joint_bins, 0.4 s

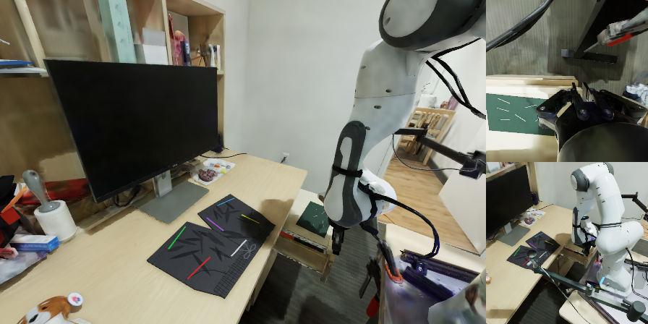R joints -24 38 -8 -152 6 183 -41, 247 -211 -45, -17 -2 -98, -11 99 0, 21. Camera 277 390 526, 49 -75 -45, -82 -57 6

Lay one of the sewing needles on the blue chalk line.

133 119 124 125 127 122 128 134
